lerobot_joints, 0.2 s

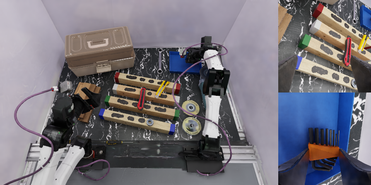R joints -6 153 138 -43 -26 -91, 637 -328 36, 51 39 -77, 84 -6 53, 50. L joints -14 23 43 -41 -5 -36, 198 250 253, 92 -14 -36, 7 -85 52, 91. Camera -179 11 947, 51 2 -86, 1 -100 -2
{"right_j1.pos": -5.9, "right_j2.pos": 153.0, "right_j3.pos": 137.6, "right_j4.pos": -43.3, "right_j5.pos": -26.5, "right_j6.pos": -90.9, "right_grip.pos": 55, "left_j1.pos": -14.0, "left_j2.pos": 22.9, "left_j3.pos": 42.9, "left_j4.pos": -41.4, "left_j5.pos": -4.7, "left_j6.pos": -35.6, "left_grip.pos": 100}

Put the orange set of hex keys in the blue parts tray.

{"right_j1.pos": -6.0, "right_j2.pos": 152.4, "right_j3.pos": 137.3, "right_j4.pos": -42.8, "right_j5.pos": -26.9, "right_j6.pos": -91.2, "right_grip.pos": 9, "left_j1.pos": -14.0, "left_j2.pos": 22.9, "left_j3.pos": 42.9, "left_j4.pos": -41.4, "left_j5.pos": -4.7, "left_j6.pos": -35.6, "left_grip.pos": 100}
